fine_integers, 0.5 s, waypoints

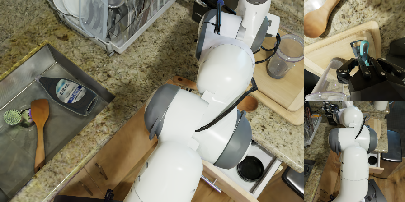R 736 -329 245, 23 -15 -96, 83 55 11, 26. Camera 1 -60 1199, 45 4 -89, 9 -100 0
73554,-32906,24510,13667,25179,-383,2583

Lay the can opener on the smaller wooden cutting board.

74705,-33006,23059,13548,25337,-328,0
